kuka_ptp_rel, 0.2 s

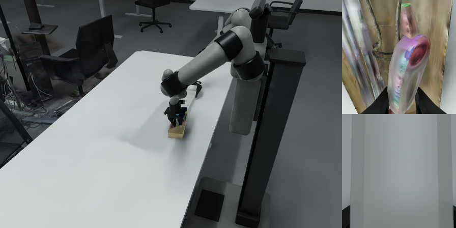R joints -43 73 -77 -90 13 -16 -41, 312 -283 20, 0 50 -87, 100 -1 0, 74. L joints -57 23 -89 -104 29 73 -29, 285 37 31, -16 9 -98, -99 -5 15, 24. Camera -34 1058 870, 27 -77 -58, -95 -33 0

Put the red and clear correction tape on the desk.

R: GRIP(68.0)
L: PTP_REL {A1 -0.34, A2 -0.05, A3 -0.10, A4 0.30, A5 0.09, A6 -0.50, A7 -0.66}
L: GRIP(16.8)
